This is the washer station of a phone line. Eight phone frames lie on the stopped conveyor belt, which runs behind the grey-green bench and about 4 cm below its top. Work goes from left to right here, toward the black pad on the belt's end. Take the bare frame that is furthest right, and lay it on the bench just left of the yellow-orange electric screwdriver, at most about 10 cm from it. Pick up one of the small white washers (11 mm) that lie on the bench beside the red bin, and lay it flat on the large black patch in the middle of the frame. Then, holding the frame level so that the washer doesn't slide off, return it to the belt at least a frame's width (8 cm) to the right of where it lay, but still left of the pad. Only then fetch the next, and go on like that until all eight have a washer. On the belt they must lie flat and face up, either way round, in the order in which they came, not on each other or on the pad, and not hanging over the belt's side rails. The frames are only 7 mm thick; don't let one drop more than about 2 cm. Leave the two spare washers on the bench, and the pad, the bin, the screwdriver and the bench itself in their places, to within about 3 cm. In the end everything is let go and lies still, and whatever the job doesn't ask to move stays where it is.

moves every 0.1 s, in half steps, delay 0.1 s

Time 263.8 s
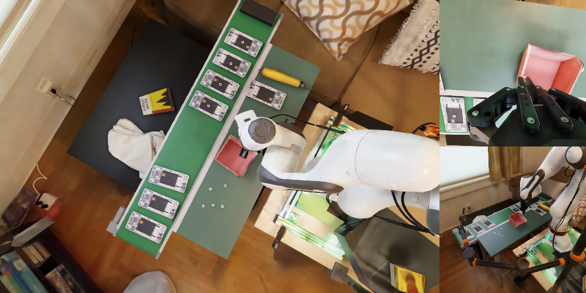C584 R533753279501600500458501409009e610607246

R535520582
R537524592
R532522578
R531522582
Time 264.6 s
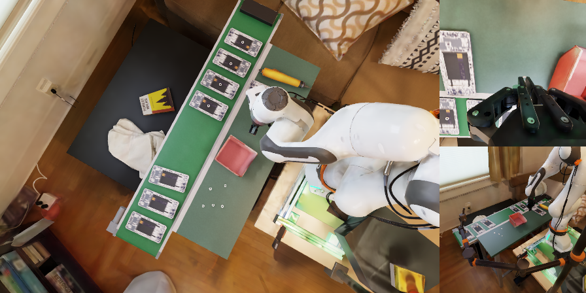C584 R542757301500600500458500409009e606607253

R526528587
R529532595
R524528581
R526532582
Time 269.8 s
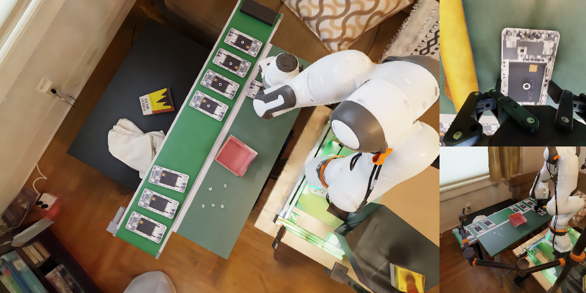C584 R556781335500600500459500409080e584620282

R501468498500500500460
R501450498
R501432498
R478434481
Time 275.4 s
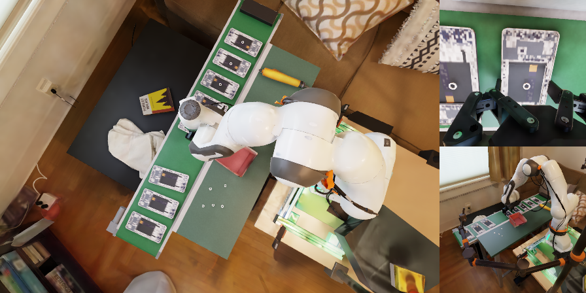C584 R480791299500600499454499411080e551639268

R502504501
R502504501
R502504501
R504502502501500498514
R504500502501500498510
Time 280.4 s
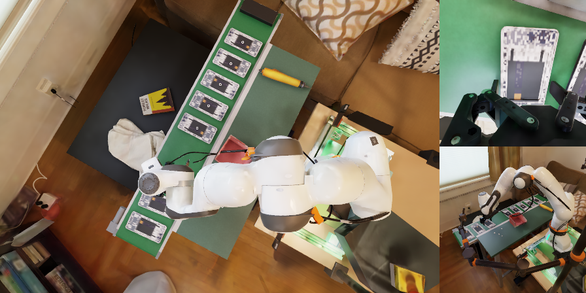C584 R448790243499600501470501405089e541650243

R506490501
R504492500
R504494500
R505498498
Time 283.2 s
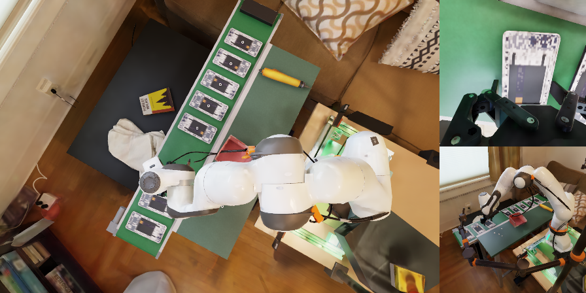C584 R450791243500600500470500404089e541650244

R494500499
hold
hold
hold
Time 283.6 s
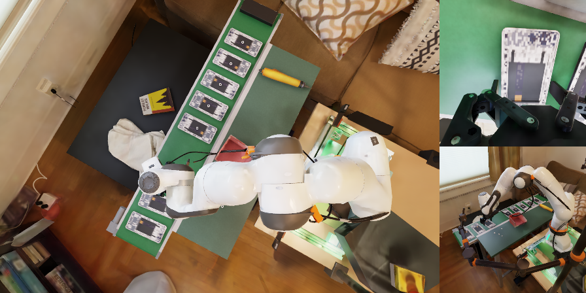C584 R449791243499600500470500404089e540651244

hold
hold
R503498499
R503498499
R504498500
R504498500
R504498500
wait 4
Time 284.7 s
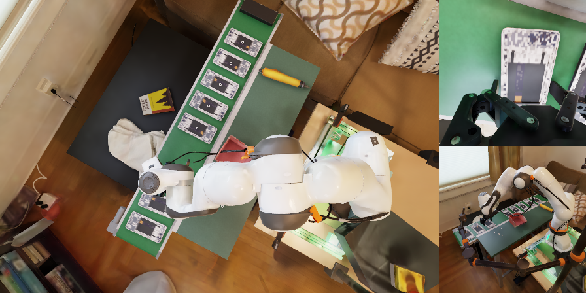C584 R449791243500600500470500404089e540651244

R500496500500500500460
R500496500500500500460
R500494500500500500460
R502496501500500500460
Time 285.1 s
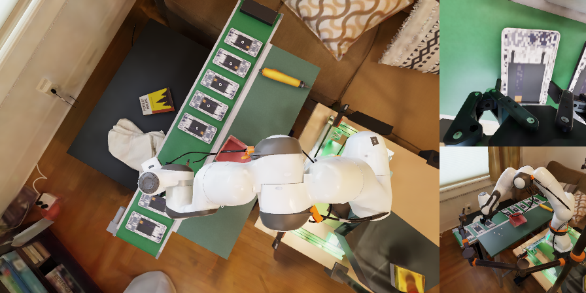C584 R449791242500600500471500404080e540651244

R501482503500500500460
R501468503500500500460
R501450503
R504436502
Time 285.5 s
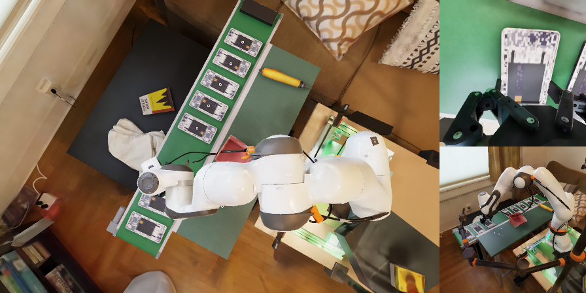C584 R449790242500600500471500404080e541650244

R512404517
R523378530
R550372560
R572374583498502499490
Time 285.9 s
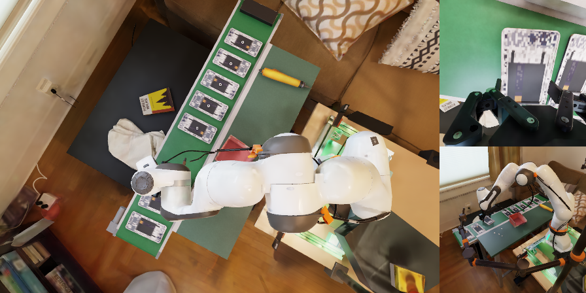C584 R447778244500600501471501404080e545644245

R588402593
R594430589
R591450579498502499490
R572470548
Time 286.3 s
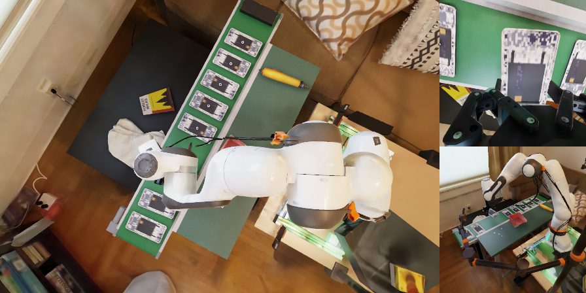C584 R455763258500600501470501405080e554632249

R570476545
R569478547497502501490
R575476558
R559478549498504505490
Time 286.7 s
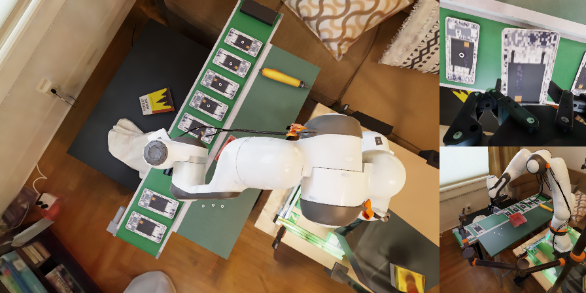C584 R464760265503600501469502405080e560626252

R562480552498504505490
R565482551497504507490
R573484557497502507490
R559486544497502507490
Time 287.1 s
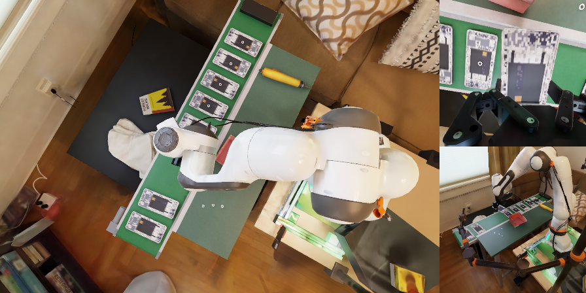C584 R473758274503600501468502405080e565623254

R562486548497502507490
R566486548499504508490
R574488555499504508490
R560490543499502506490
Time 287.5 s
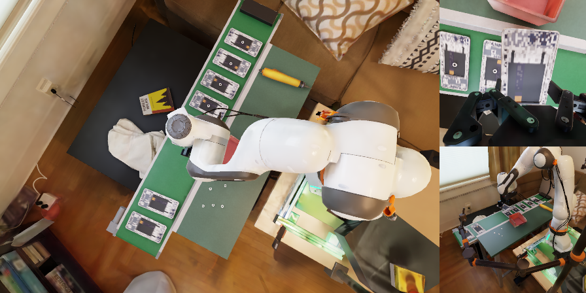C584 R481756282503600501467502406080e570619256

R563492544499502506490
R565492545499502508490
R574494554499502508490
R562494543499502508490
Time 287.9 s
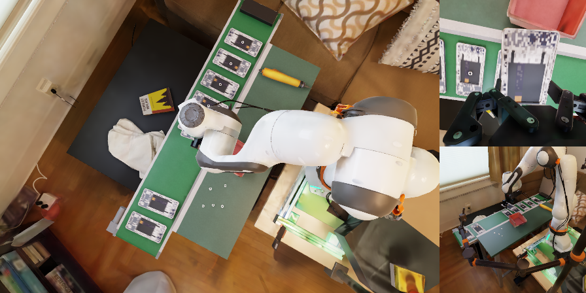C584 R489756289504600501466502406080e574617257

R565494545499504508490
R565494545499504508490
R574496549499504508490
R559496540501502507490
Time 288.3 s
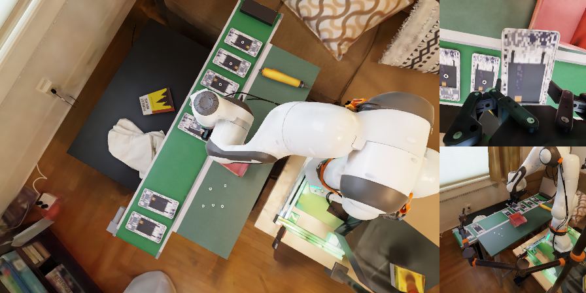C584 R499756297504600500465501406080e579615259

R562498542501502507490
R566500543501502507490
R576502550501502507490
R562500542501502507490
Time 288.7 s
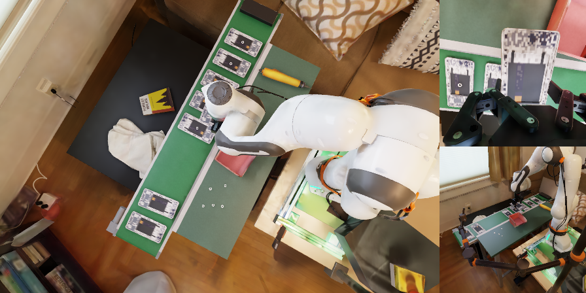C584 R507757303504600500464501407080e582614260

R566502543500502509490
R567502541500502509490
R575506547500504509490
R561502539501504507490
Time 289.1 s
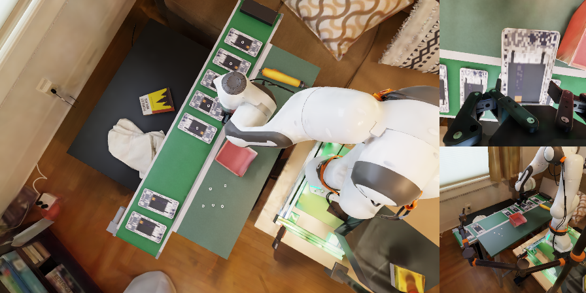C584 R518758311504600499464500407080e586613262

R563504540503504508490
R565506541503502508490
R574510545503502508490
R560508536503502508490
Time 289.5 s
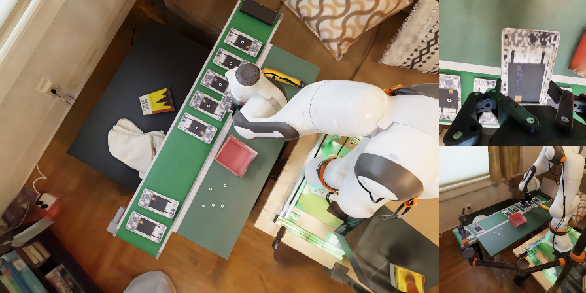C584 R526760316503600499463500407080e588612263

R564510538503502508490
R566514539503502508490
R574518545503504508490
R560514536503504508490
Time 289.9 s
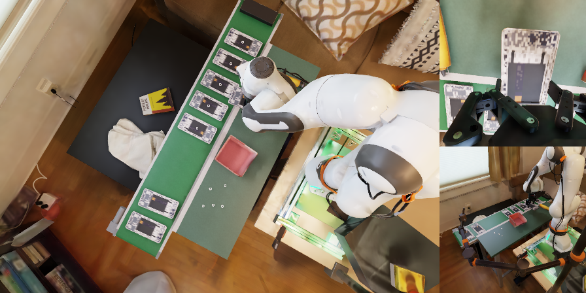C584 R536762322503600499462500407080e590612265

R561522539504504506490
R563530540504502506490
R571538546505502504490
R559534540
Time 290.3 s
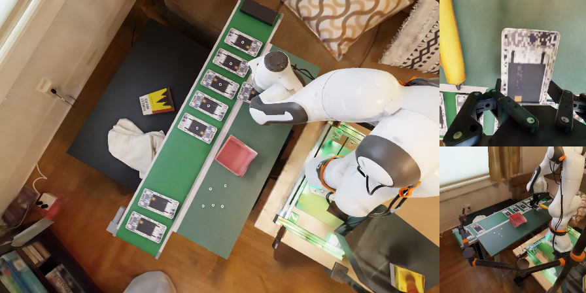C584 R547765328501600498461499408080e591612268

R549546533
R534550526
R526554521
R522554519
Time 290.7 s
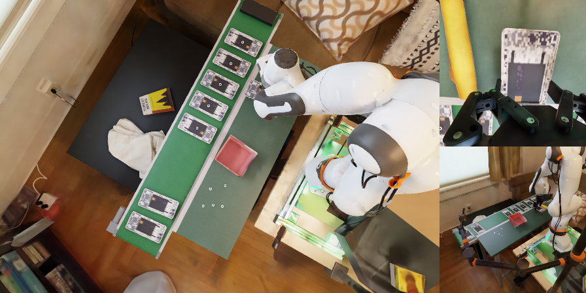C584 R554770332501600498461499408080e589614272

R518548519
R513538519
R509528519
R502524519505502504490
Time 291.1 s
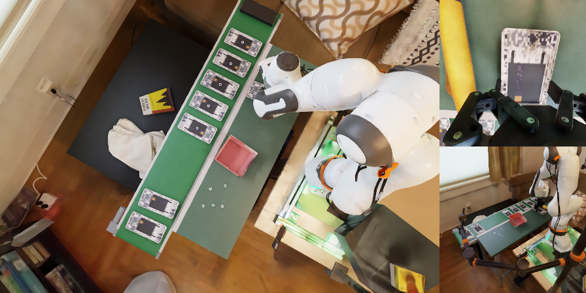C584 R557776332502600498461499408080e585617276

R499522517505502504490
R497520516505502504490
R497520516505502502490
R497520516505502502490
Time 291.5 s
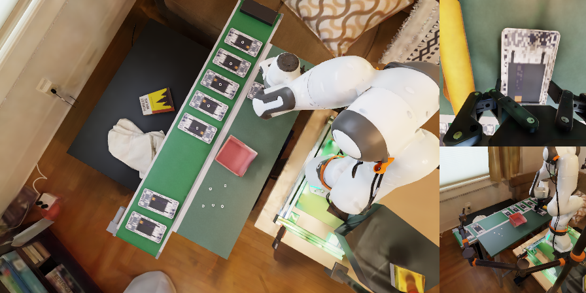C584 R557779333501600498461498408080e584619278

R499516517505502502490
R500516515505502502490
R500512515505502502490
R500508515505502502490
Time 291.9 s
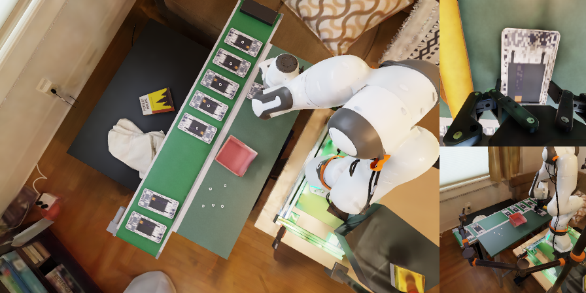C584 R557781333502600498461499408080e583620280

R500506515505504504490
R500506515505504504490
R500506513505502504490
R501506512
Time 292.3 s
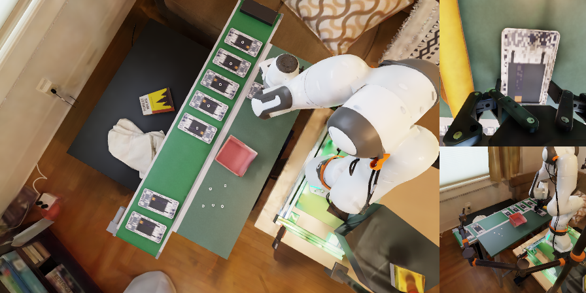C584 R557781333501600499460499408080e583620280

R501504507
R501504503
R499504502
hold
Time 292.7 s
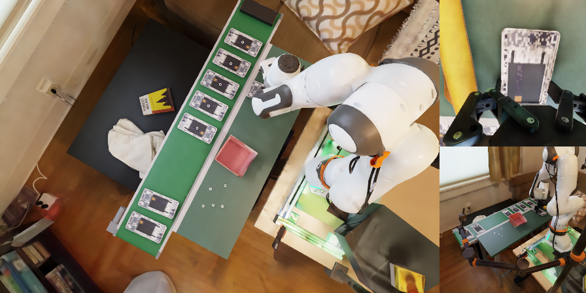C584 R557781335500600500460500408080e583620281

hold
R499500497499500497514
R499498493499500497509
R499492493499500497509
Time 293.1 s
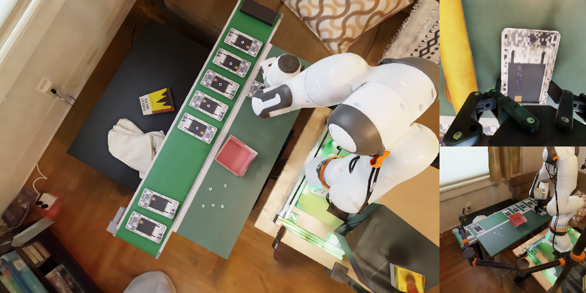C584 R557781335499600500460500408082e583620281

R498484495
R498474495
R500464496
R501448498
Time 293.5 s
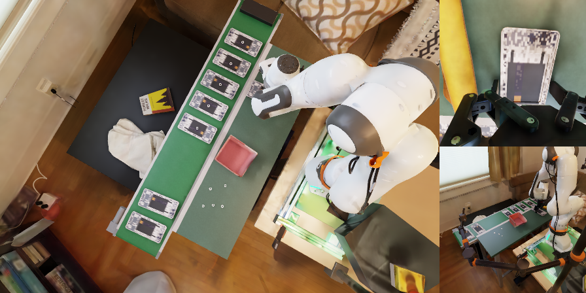C584 R557781335500600500461500408089e583620281

R503434497
R485412465
R468396430
R454402402497504501460
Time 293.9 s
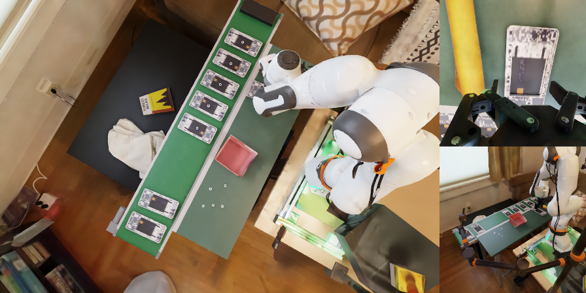C584 R556775336501600501461501408089e585617276

R454414384497504501460
R462428381497504501460
R483448411496504498460
R486456415496504498463
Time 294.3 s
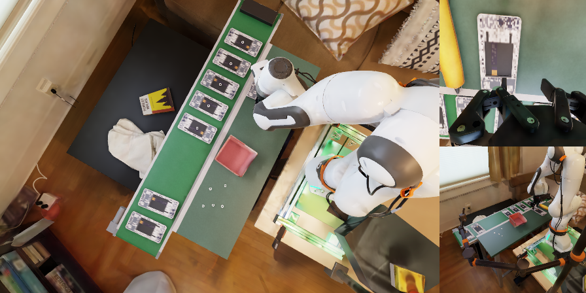C584 R546765324500600501461501408059e592612266

R483458416496504498473
R473458404496504498484
R480464418498502499494
R478464413
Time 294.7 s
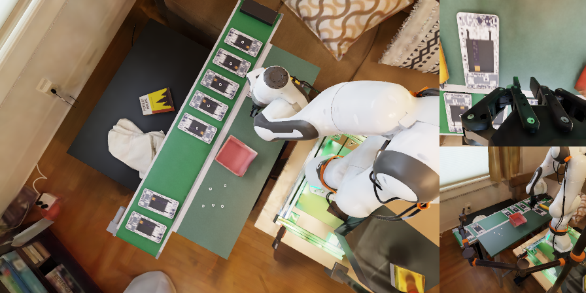C584 R541761315499600501461500408027e597610261

R479466411
R474464402
R484468420
R482470419
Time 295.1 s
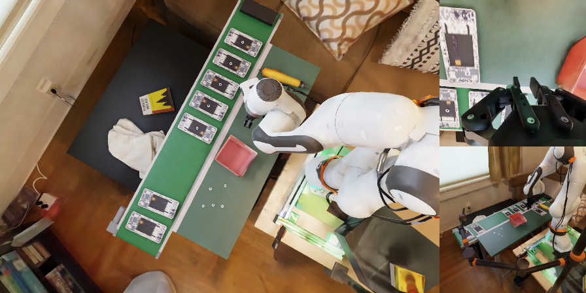C584 R535758305498600500461500408027e600608257

R483470417
R478470409
R486474424
R485474421
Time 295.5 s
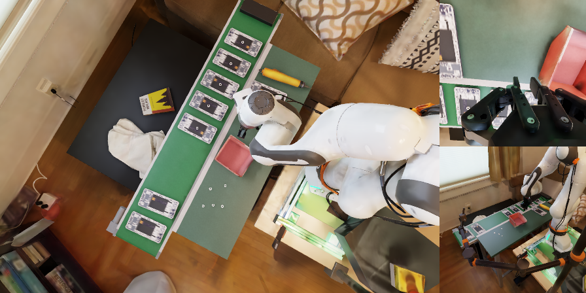C584 R529756295498600500461499408027e601608254

R484476420500504496500
R477476410500504496500
R485478427500504496500
R480478427500504496500
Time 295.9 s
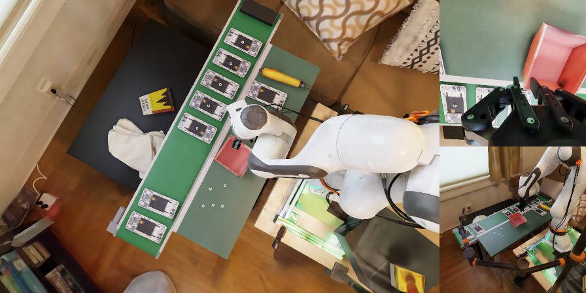C584 R525754286498600500462499408027e602608252

R477478426500506496500
R468478415500506496500
R477480430500506496500
R474484427498506495500
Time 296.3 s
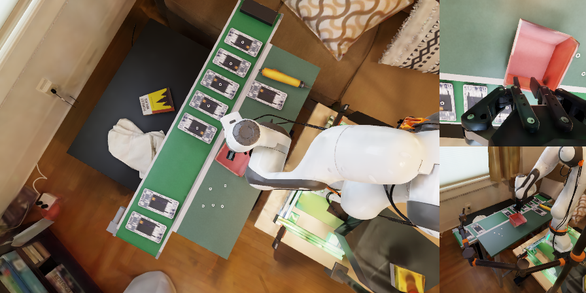C584 R519752275498600501462500408027e602608249

R472488426498506495500
R466492416498506495500
R475496434499504493500
R472500430499504493500
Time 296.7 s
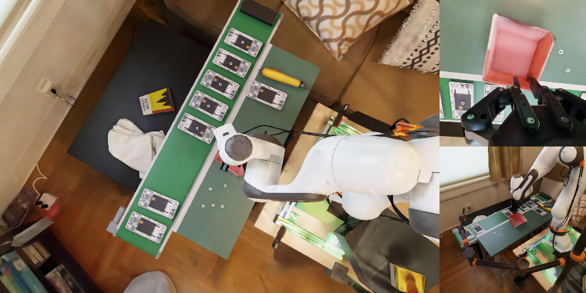C584 R513751265497600500462499407027e600608248

R471504429499506493500
R464506420501506494500
R474506436501506494500
R473512433501506494500
